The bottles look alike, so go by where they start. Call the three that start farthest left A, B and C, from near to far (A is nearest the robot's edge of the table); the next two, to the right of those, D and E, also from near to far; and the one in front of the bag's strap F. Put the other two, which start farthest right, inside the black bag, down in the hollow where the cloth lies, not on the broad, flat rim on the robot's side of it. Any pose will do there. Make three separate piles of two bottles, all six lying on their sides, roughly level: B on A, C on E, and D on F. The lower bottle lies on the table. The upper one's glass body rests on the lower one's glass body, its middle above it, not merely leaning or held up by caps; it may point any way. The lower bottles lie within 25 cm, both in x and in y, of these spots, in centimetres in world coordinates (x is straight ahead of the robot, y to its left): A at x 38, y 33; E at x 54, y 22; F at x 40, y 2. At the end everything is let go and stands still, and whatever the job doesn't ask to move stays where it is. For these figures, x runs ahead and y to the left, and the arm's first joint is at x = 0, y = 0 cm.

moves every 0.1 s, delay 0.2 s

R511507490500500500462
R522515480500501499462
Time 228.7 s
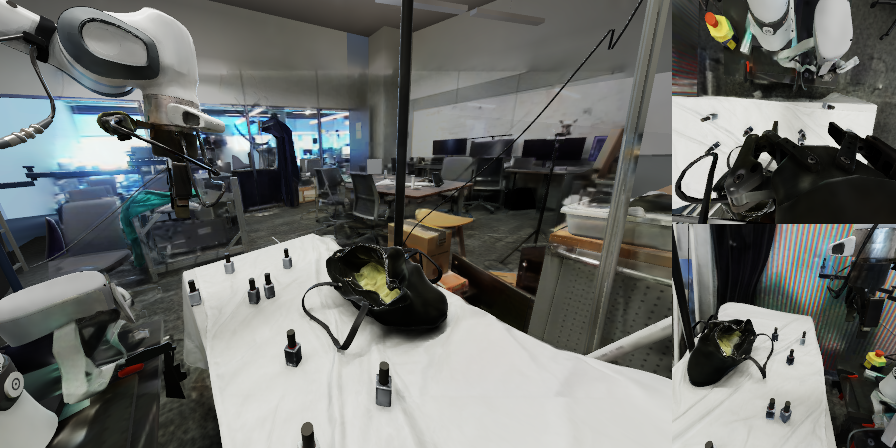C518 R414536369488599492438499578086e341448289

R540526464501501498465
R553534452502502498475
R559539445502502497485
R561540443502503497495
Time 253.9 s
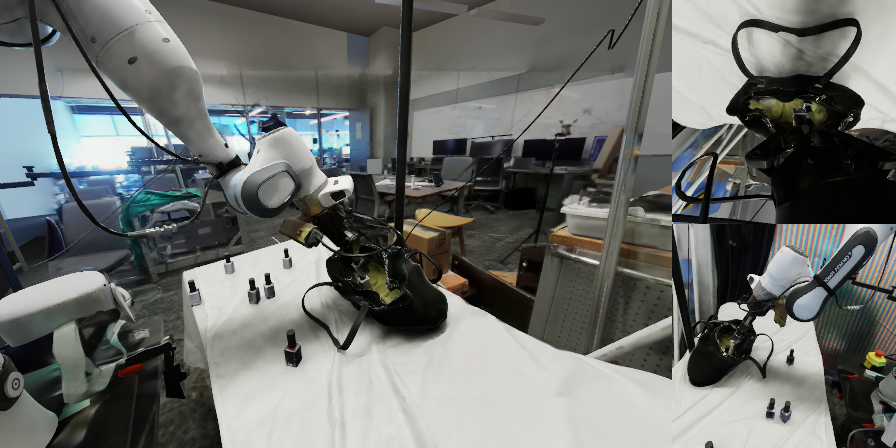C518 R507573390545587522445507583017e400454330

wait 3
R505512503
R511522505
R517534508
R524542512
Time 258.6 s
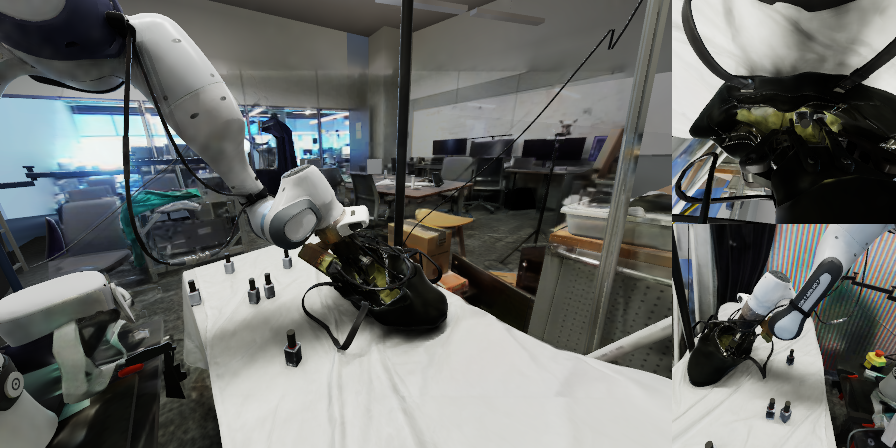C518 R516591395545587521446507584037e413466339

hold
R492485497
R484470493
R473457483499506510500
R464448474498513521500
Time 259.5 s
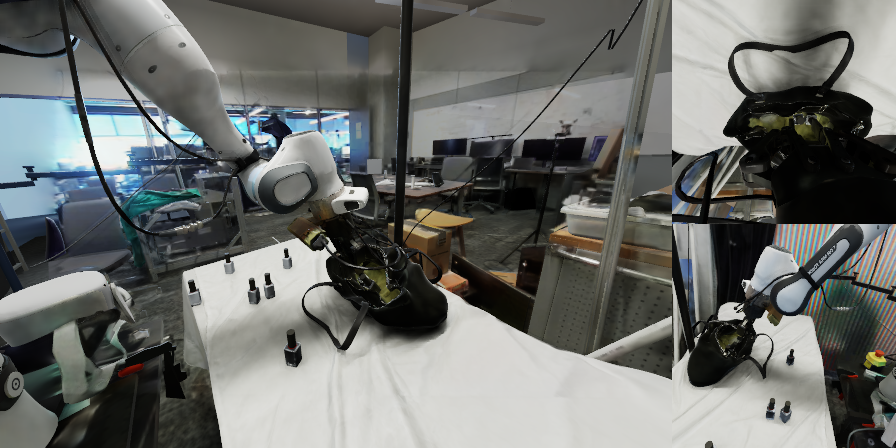C518 R506578387527595515454499589037e404456330

R488514461497524534500
R494522464496525534500
R499526466496525534500
R503529465495525534500
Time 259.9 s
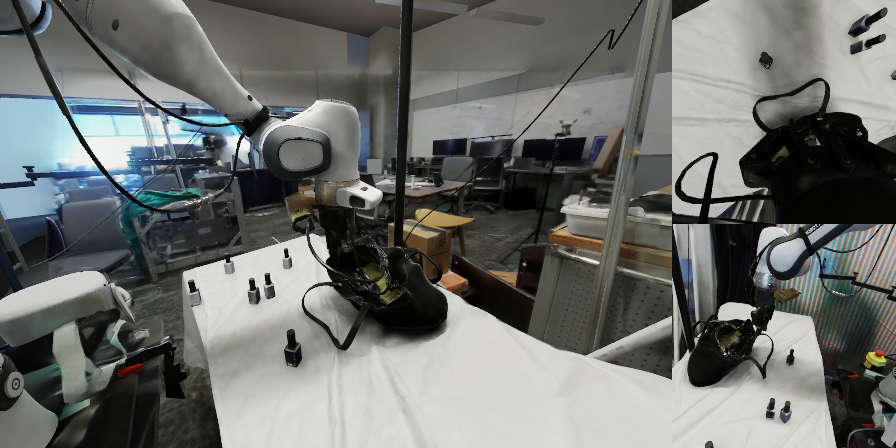C518 R494574372492599511477488596037e403453324

R504531463494525535500
R504532461494525535500
R504532459493524534500
R504533457493523532500
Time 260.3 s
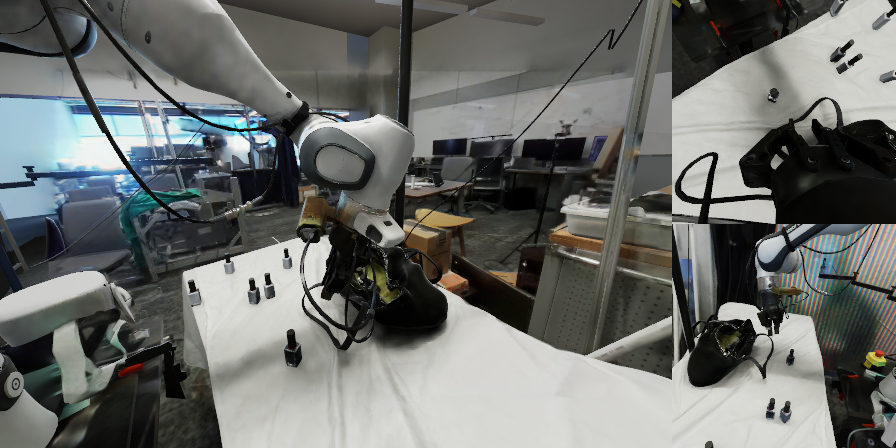C518 R488579360459590514503486599037e414460323

R505531462493519525500
R506529467493514518500
R509522480493509510500
R510515492493506505500
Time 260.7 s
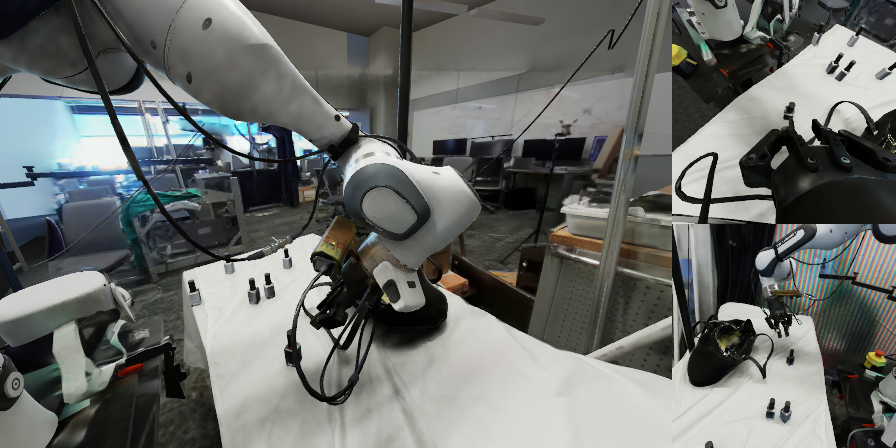C518 R484585347436573522525493597037e427471320

R511510499493504502500
R511507501494503501500
R511508500494503500500
R510510498494503500500
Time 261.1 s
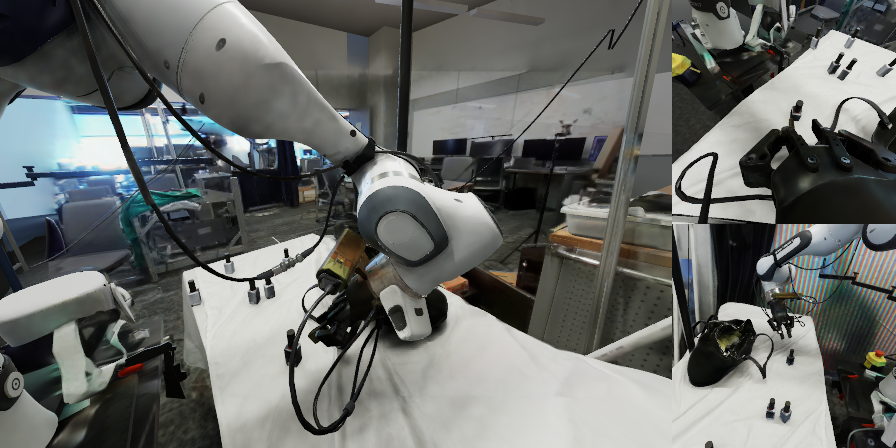C518 R484587344432569524529495596037e431475318

R508510497495503500500
R506509497496502500500
R504507497
R502503498
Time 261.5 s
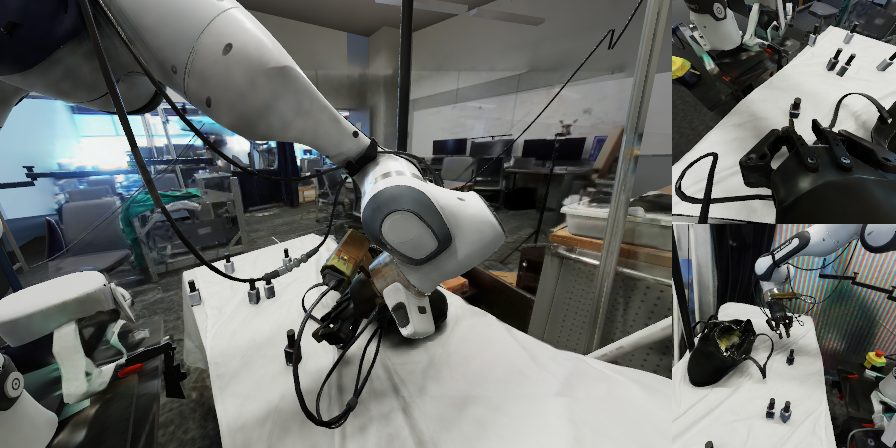C518 R486588344432570523531498595037e432477319

hold
hold
R500498500
hold
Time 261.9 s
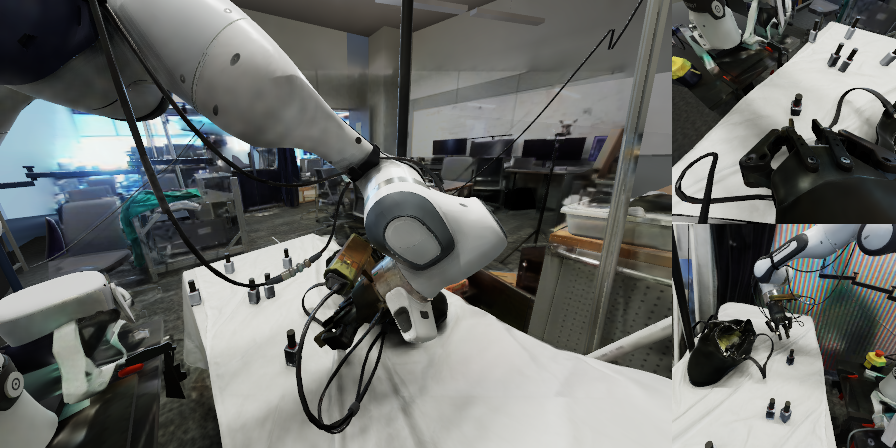C518 R487590344432570522532500595037e432478320

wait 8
R498500500
R498501500
hold
hold
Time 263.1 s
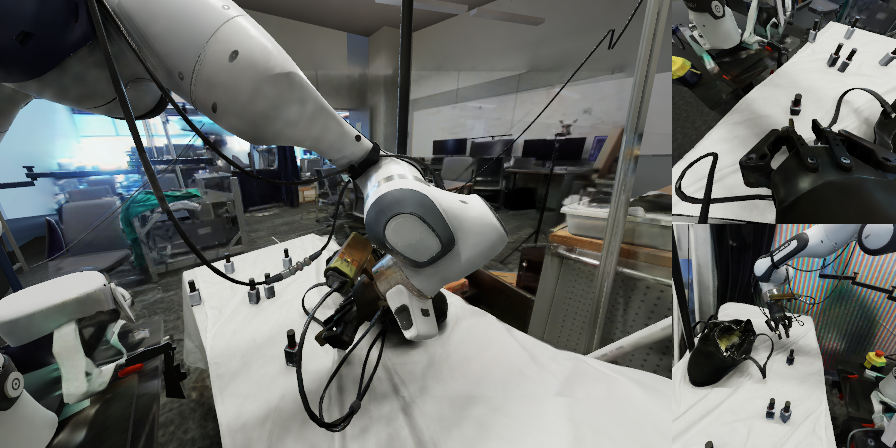C518 R487589344433570523532500595037e432478320

hold
hold
hold
R491509503500500500529
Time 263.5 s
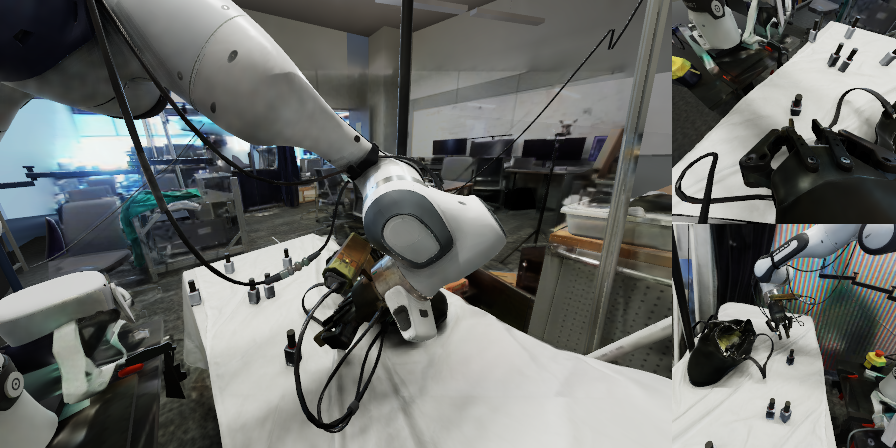C518 R487590344433570523532500595037e432478320

R482519506500500500529
R473529510500500501526
R467534512501500501517
R466535513501500501508
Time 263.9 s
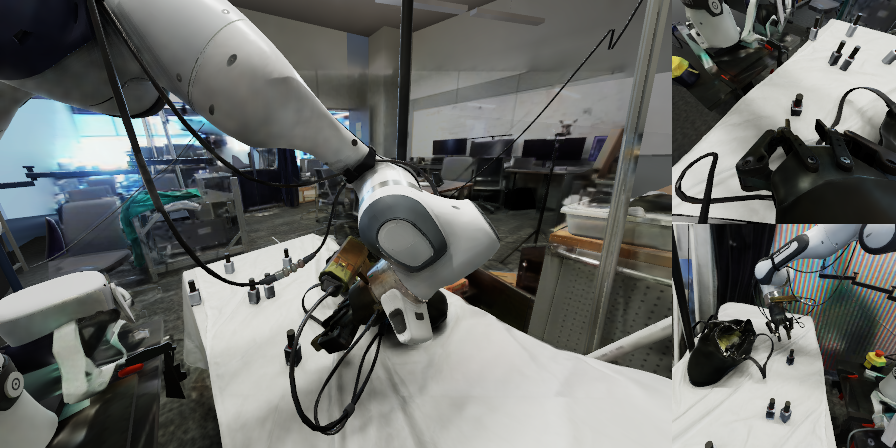C518 R485593344433571522532501595053e432477320

R466535513
R470529511
R475525510
R485514506
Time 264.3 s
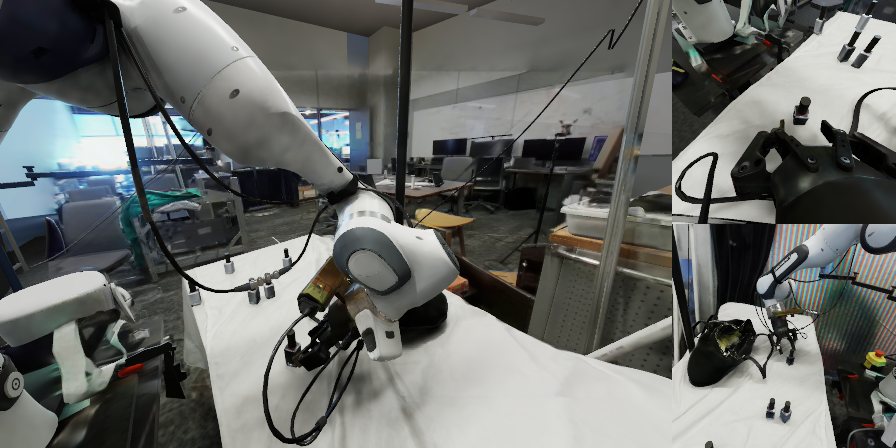C518 R475604348432570521531502595066e431477323

R493506504
R499500503
R502498503503501499500
R502497503503501499500
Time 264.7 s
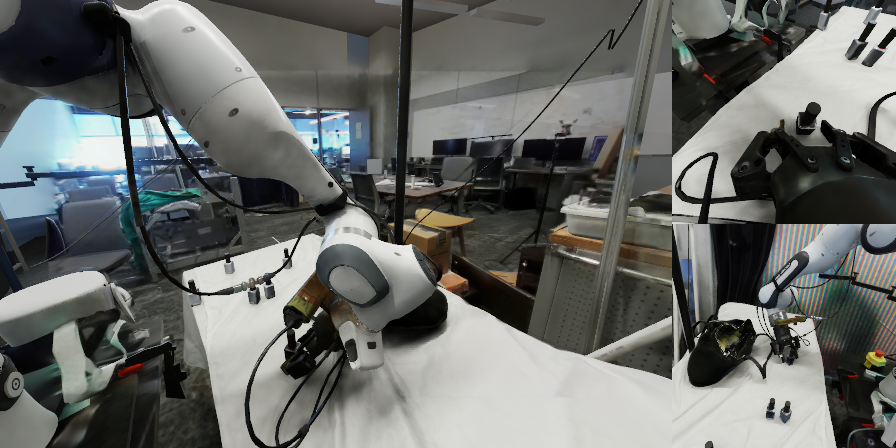C518 R469609349432570520531502595066e431477324

R502498502
R501499501
hold
hold
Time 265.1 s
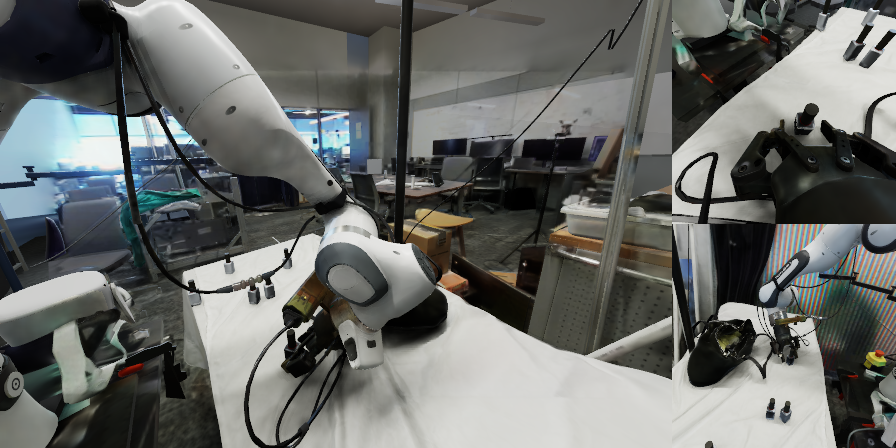C518 R469609350432570522531501595066e430477324

hold
hold
hold
hold
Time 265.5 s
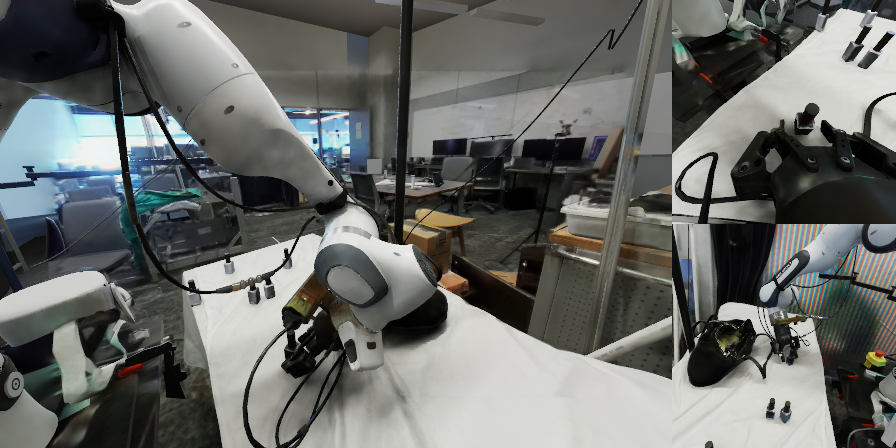C518 R469609350433570523532500595066e430476323

hold
R500500501500500500460
R500500501500500500460
R500500501500500500460
R500500501500500500460
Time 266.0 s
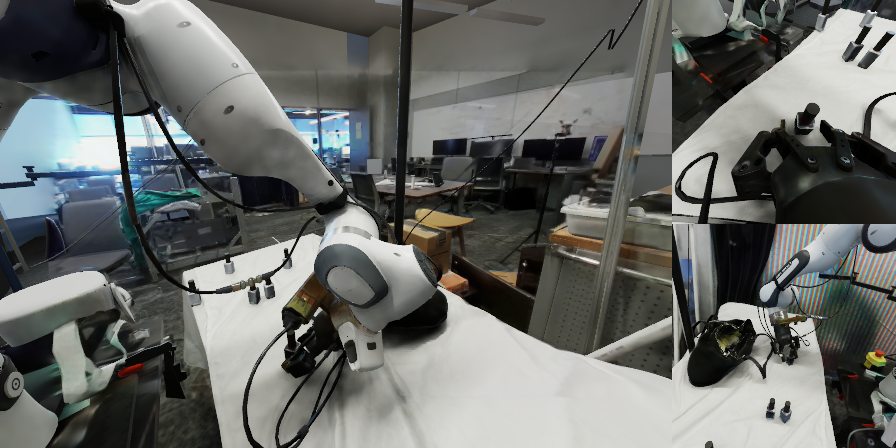C518 R470609350433570523532500595058e430476323

R500500501500500500460
R500500501499500500467
R500500500499500500473
R500500500499500500473
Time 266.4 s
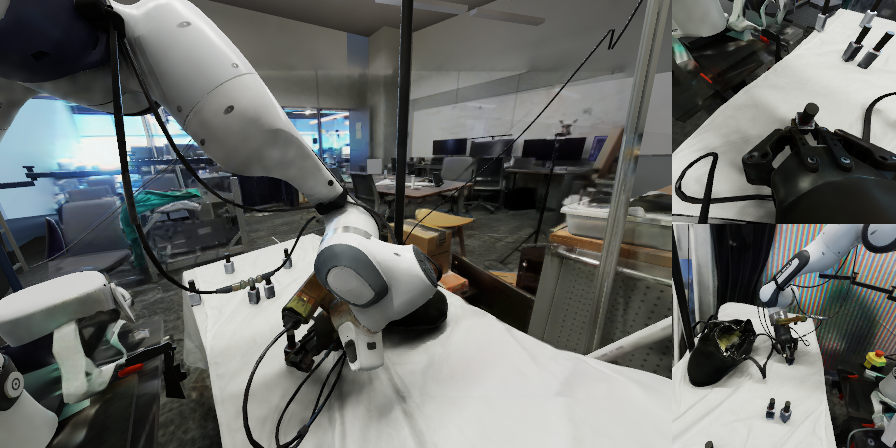C518 R470609350433570523532499595027e430476323

R500500500499500500473
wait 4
R501490500
R501479499499500499490
R501473497492504491490
R499469494486507483490
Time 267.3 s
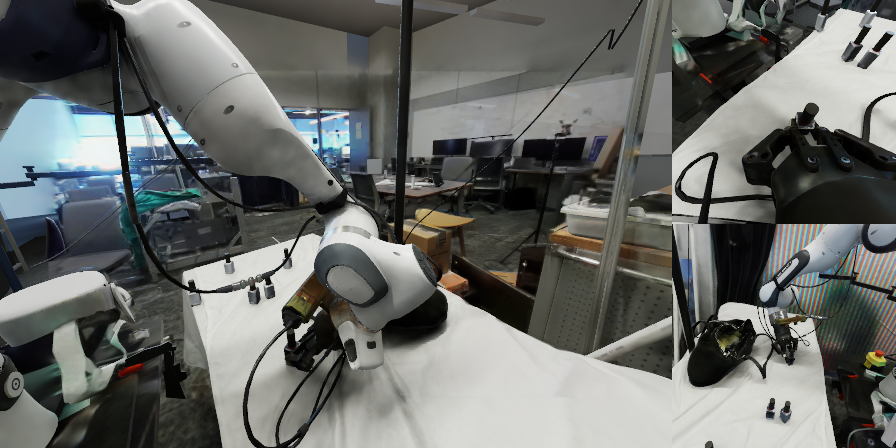C518 R470608350433570523532500595027e429475324

R496470489480509476490
R490471485477510472490
R486476481476511470490
R484481478477512469490
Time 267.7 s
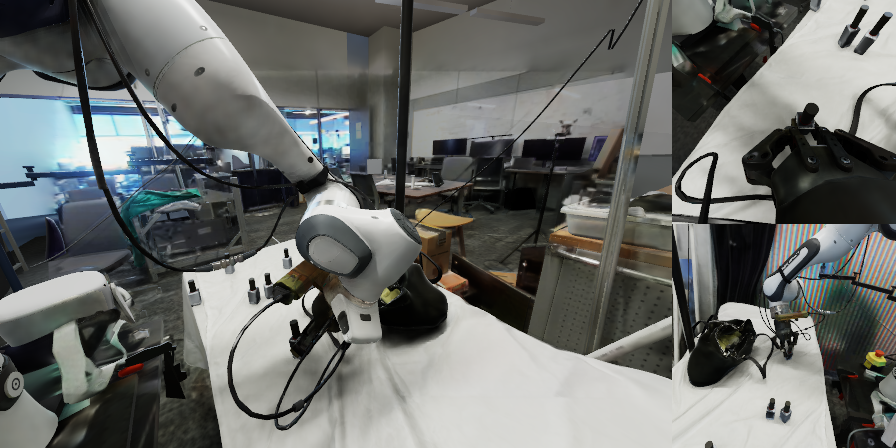C518 R474603349448584517540506592027e420466324

R484488475477512469490
R485493474477512469490
R487497475478512470490
R490499478479512471490
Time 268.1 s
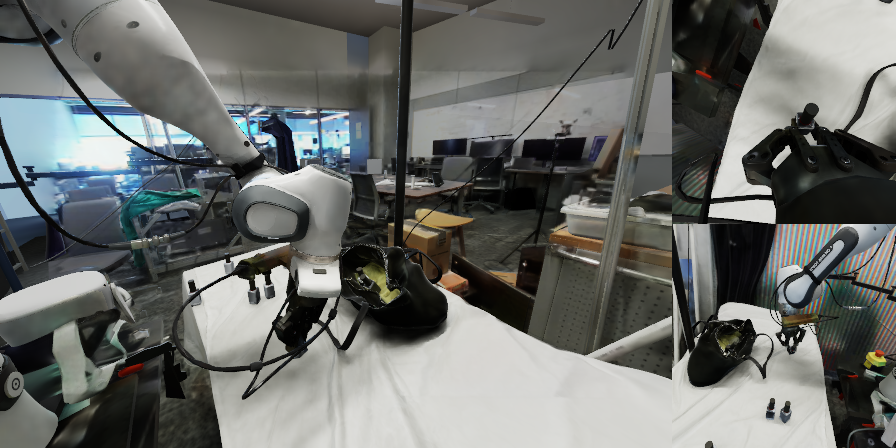C518 R473599344479598497554514583027e403454324

R492501481482511474490
R496500486488508481490
R499501485487508480490
R503502484485509479490
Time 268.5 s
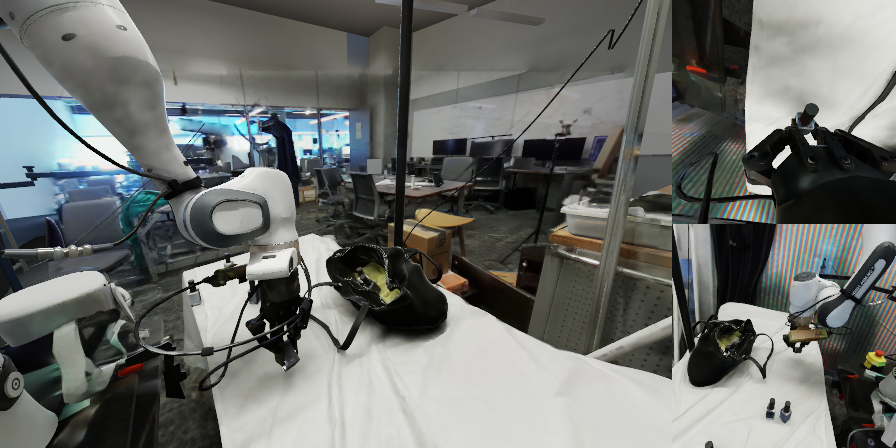C518 R470599339507597476566514574027e395450323

R505502485487507482490
R504506484484508479490
R507510482480510478490
R509514480477511475490
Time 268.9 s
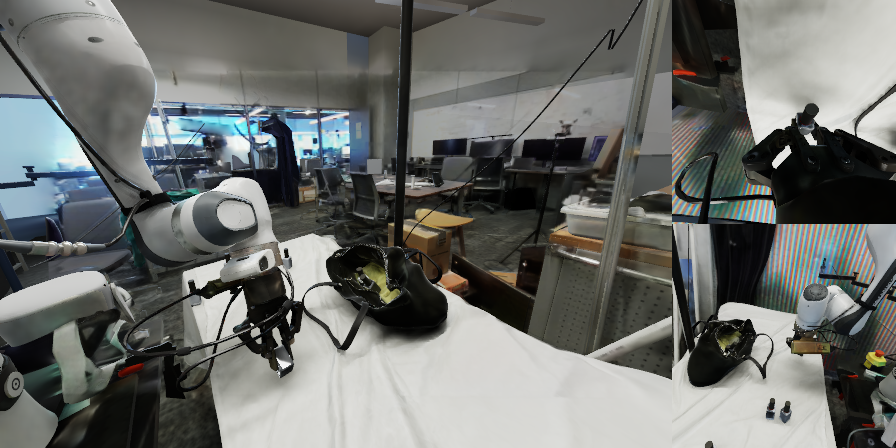C518 R468600337523591465574507567027e393450325

R512520485480508479490
R516525489485505484490
R520524491489502490490
R521520491492501493490
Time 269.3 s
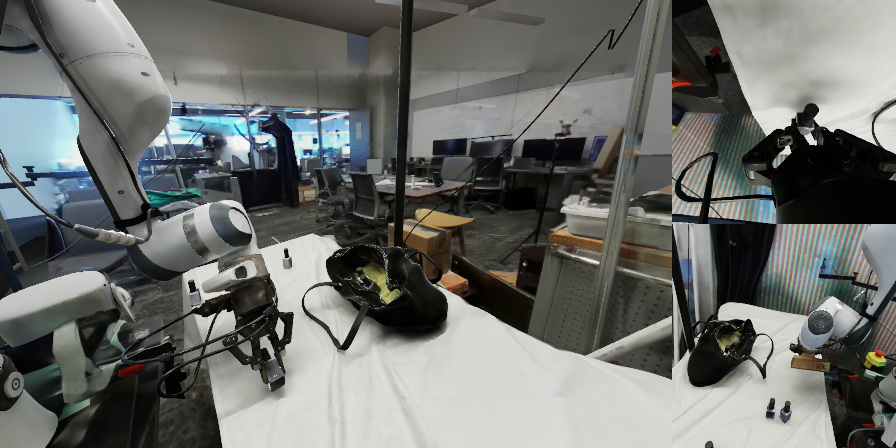C518 R465605333535578448581502558027e394453335

R521512493494500495490
R518505496495499497490
R515502498496498498490
R513502497496498499490
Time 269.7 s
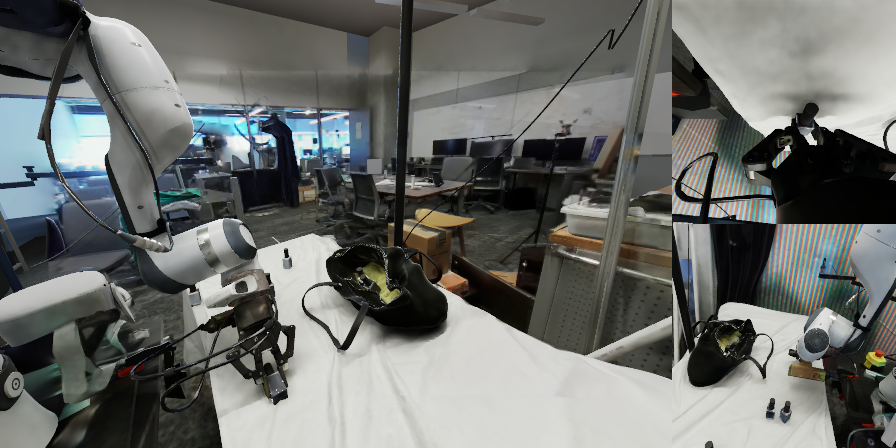C518 R467611332538573443583500556027e397459344

R512502497496498499490
R512502497496498499490
R511502497497499499490
R509502496497499499490
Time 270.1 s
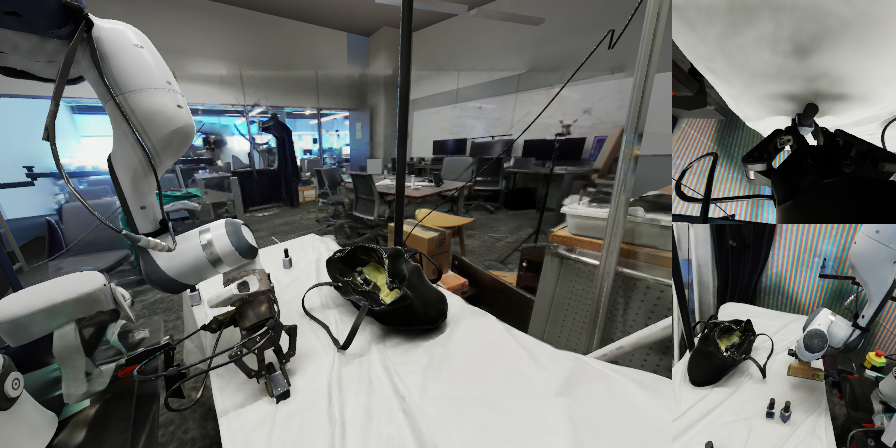C518 R468611332539573443583500556027e397459344

R508502496497499499490
R507502496
R505502497
R503502497
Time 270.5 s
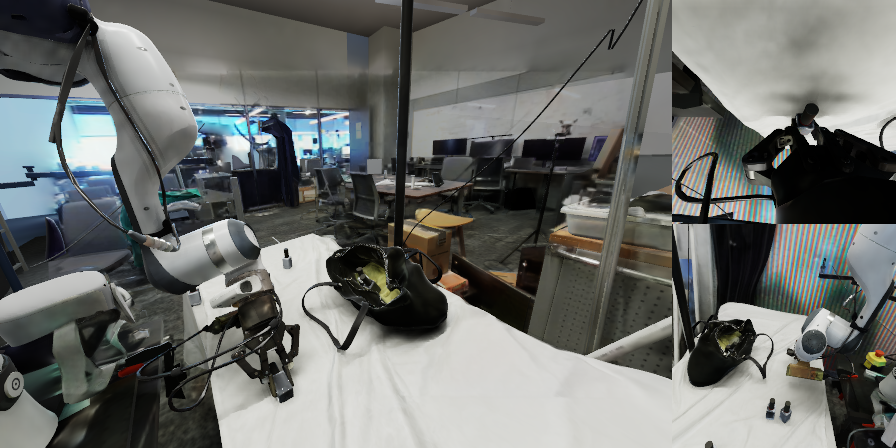C518 R469611332540572442582500557027e397460345

R502502497
R501502497
R501502497
R501502497499500500538
R501502497499500500538
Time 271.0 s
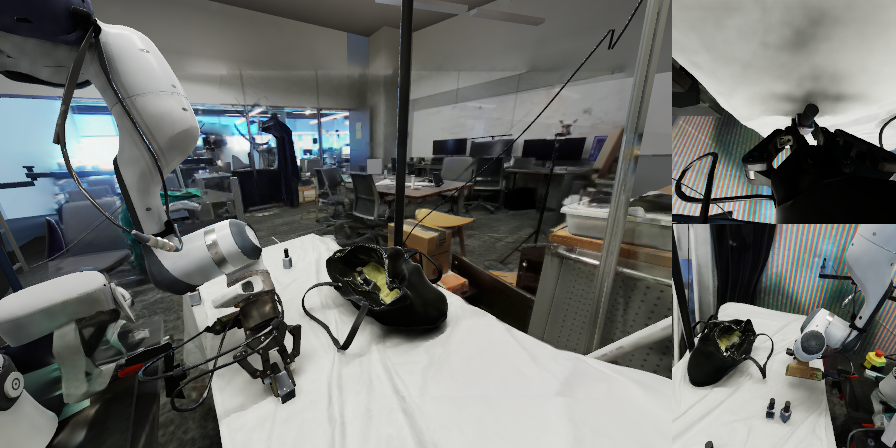C518 R470611332540571442582500557027e398460346

R501502497499500500538
R501501498500500500529
R502499500500500500520
R502498501501500500511
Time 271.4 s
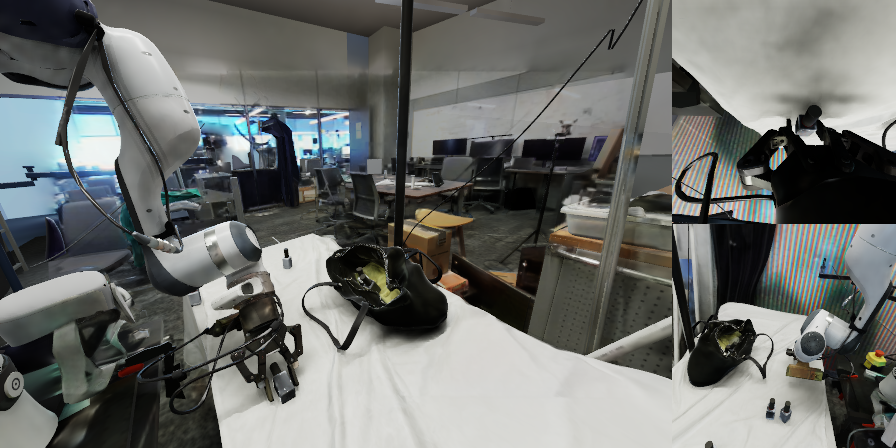C518 R470612331540570441582501557049e398461346

R501498501
hold
hold
hold
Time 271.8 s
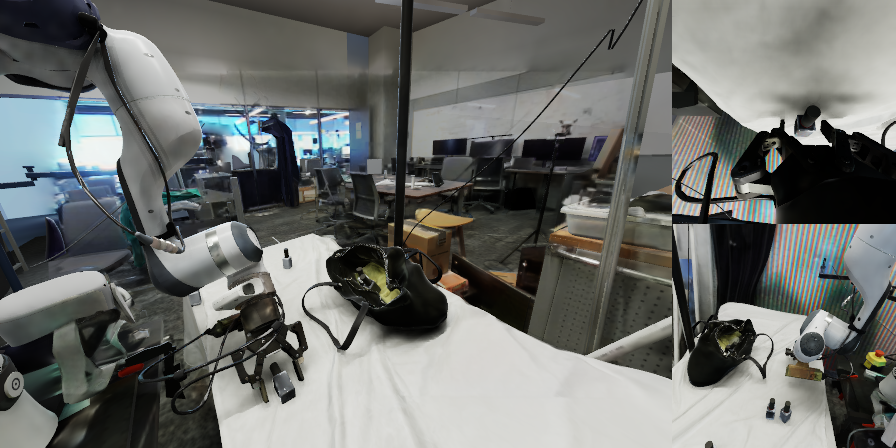C518 R470612331540570441582500557065e398461347

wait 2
R499498501
R499498501
R498487502
R496477503
R489458512500496501500
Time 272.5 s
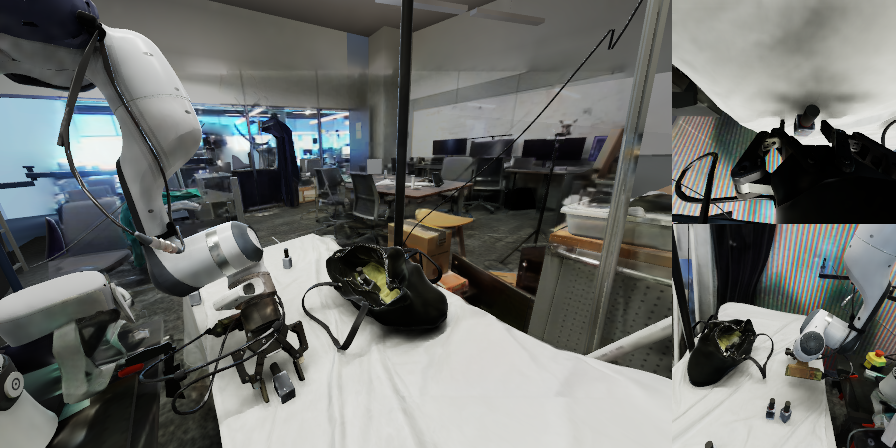C518 R471611331540571442582500557065e398460346

R481442519499493502500
R467438536500486504500
R454440549501481505500
R444450558501477506500
